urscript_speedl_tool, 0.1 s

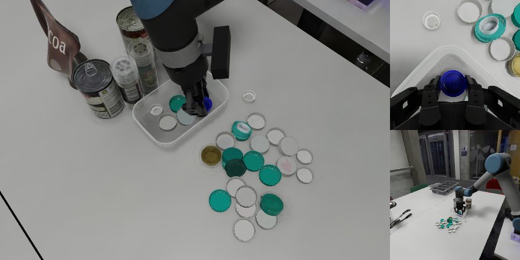R 11 523 335, 23 97 -2, -9 0 -100, 36. Camera 547, -1 89 46, 100 1 0

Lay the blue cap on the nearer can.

speedl(in_tool([0.033, 0.001, -0.210, 0.00, 0.00, 0.00]), a=5)
rq_move(255)
